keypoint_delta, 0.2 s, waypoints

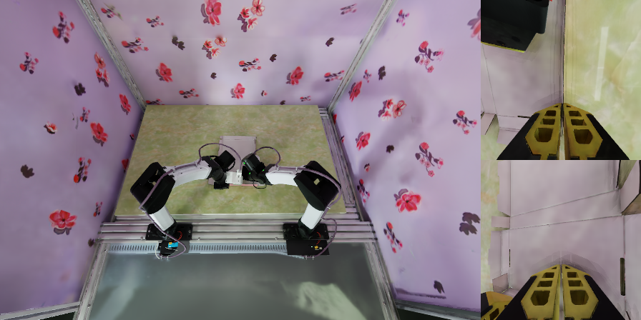R 31 936 453, -35 83 43, 92 39 0, 0. L -61 923 390, 25 97 8, -1 9 -100, 1. Camera 951, 1 87 50, 100 -1 0

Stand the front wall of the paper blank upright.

R502502497503504496504504496 L499501511500498475500503466
